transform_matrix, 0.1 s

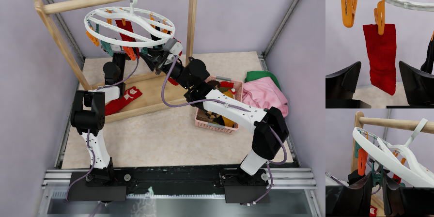R 348 103 448, 47 78 41, 80 -57 17, 20. L 570 228 297, 91 -12 40, -13 -99 0, 86. Camera -158 16 955, 48 4 -88, 0 -100 -4
right matrix: -0.365 0.802 0.473 0.348 -0.244 -0.573 0.782 0.103 0.898 0.170 0.405 0.448; gripper: 0.020
left matrix: -0.397 -0.134 0.908 0.570 0.056 -0.991 -0.122 0.228 0.916 0.002 0.401 0.297; gripper: 0.086

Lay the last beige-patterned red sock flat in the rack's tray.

right matrix: -0.365 0.802 0.473 0.348 -0.244 -0.573 0.782 0.104 0.898 0.170 0.405 0.447; gripper: 0.000
left matrix: -0.393 -0.137 0.909 0.574 0.055 -0.991 -0.125 0.226 0.918 0.001 0.397 0.294; gripper: 0.087
